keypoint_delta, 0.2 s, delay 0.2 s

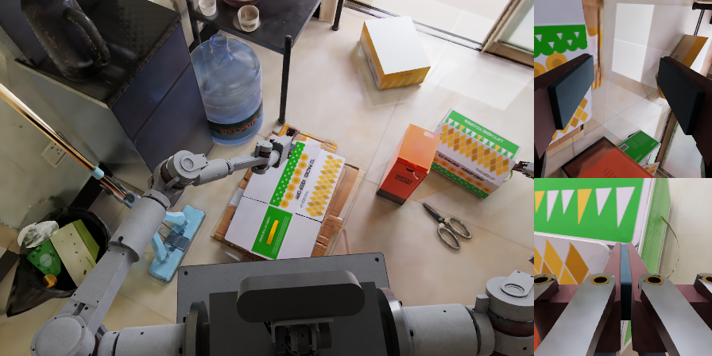R 871 1350 652, -13 81 58, 83 41 -38, 0. L 82 1296 742, 38 63 68, 21 -77 60, 49. Camera 1503, -1 91 41, 100 1 0

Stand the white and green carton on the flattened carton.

R489486497478495497477498498 L498501500499496504498503498
